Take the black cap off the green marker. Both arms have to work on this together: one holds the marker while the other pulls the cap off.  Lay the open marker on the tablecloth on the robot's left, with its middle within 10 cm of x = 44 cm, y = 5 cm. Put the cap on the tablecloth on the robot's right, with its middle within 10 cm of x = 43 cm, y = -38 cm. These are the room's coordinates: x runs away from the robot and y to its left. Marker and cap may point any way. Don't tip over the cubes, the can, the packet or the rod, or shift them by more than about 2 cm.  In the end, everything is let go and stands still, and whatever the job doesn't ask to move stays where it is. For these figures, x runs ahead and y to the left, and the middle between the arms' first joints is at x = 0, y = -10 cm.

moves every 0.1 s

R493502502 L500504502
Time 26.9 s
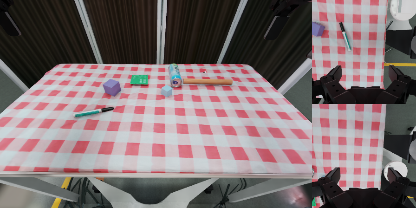C545 R560521302501600496501496400085e559433187 L434520304500600498499498400085e435434188

R485504505500499501500 L500507504500499499500
R470509510500497503500 L499515509501497497494
R456513515500497504500 L499522513501496496494
R441521521500496506494 L498532516501494493490
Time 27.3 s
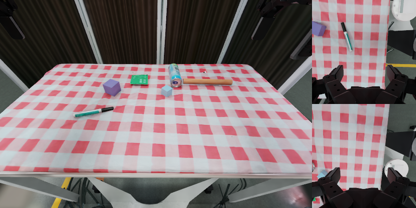C545 R553522304498600497504497400084e560433189 L433523306501600498501498400078e435433190

R431527526499495506494 L498540517501492492494
R423533530498494507493 L497547518502491491488
R417537533498494508500 L497550518502491490493
R415541536497494508494 L497552517502491490488
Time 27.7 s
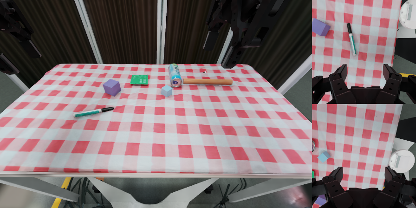C545 R531530311492600498512499401075e560429201 L432534312509600500509500400065e434429200

R414544537497494508500 L497552517502491490493
R415547537497494509495 L498553517502492490488
R415549537497494509500 L499553516502493490493
R415551536497494509495 L500554515502493490488
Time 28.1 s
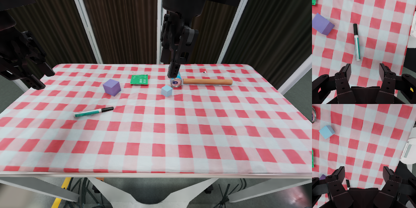C545 R511539319485599497519500402069e557426220 L431546316517598503518500402052e432427211

R415553536497494509500 L501554514502493491493
R418553532498495508495 L501553513502494493492
R421553530498495506500 L501551511502496495500
R429549524498497505500 L502546509501498497500
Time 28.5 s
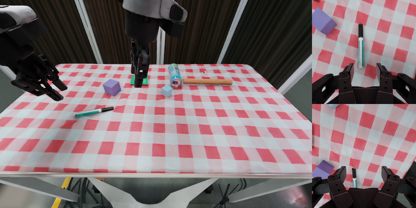C545 R488553327479598496525501403064e549429242 L432561320526596506525500403042e431426227

R436544519498499503500 L502541508
R448537513 L502532508
R458530509 L501526509
R471522507 L500518508
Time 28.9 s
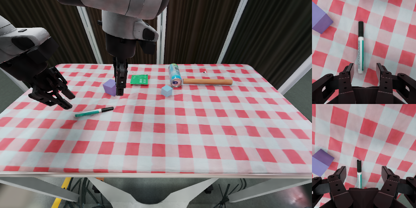C545 R473563330477597493527500404064e542435255 L433571321527596506526499404042e432427238

R479516505 L499513506
R487511504 L499509505
R492508504 L499506504
R494506503 L499504503
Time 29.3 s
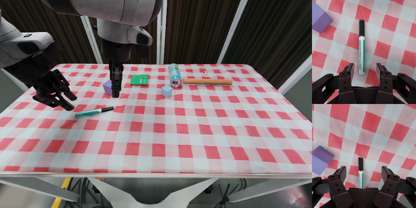C545 R469566330476597493527499404064e540437258 L433573321527596506526498404042e433428242

R495505503 L499503503
R496505503 L499503503
R496506502 L499503502
R496506502 L499503501
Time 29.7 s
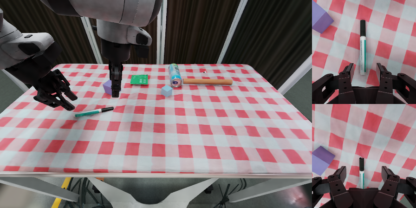C545 R468566331477597494526500403064e540438259 L433574322527596507526500403042e433428242

R496505501
R498503501
R499500500
hold
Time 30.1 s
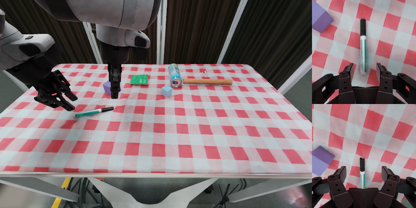C545 R467568331477597494526500403064e539438260 L433574322527596507526500403042e433428244

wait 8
L505510502
L509521505
L512532506
L513540507
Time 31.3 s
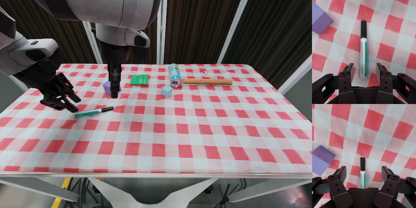C545 R467567331477597494526500403064e539438260 L435577323528596508527501404042e434429246

L511538506
L508533506
R501501498 L505524506
R501501498 L504516506
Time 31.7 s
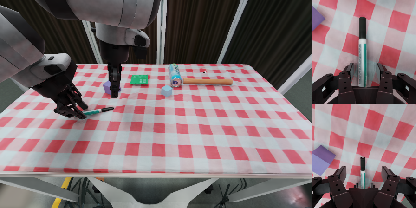C545 R467567331477597494526500403064e539438260 L438587323527596507526500403042e438433257

L503510505
L503506504
L502504503501500500460
L502503503501500500460
